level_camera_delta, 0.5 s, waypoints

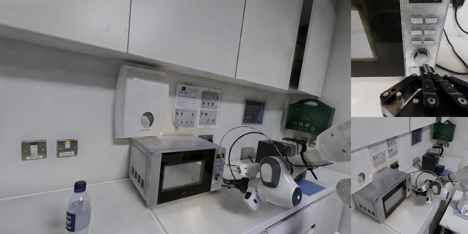R 300 393 849, -49 29 82, 86 2 50, 0. Camera 484, 1 10 99, 99 -10 0

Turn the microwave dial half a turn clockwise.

R497501502500498498500
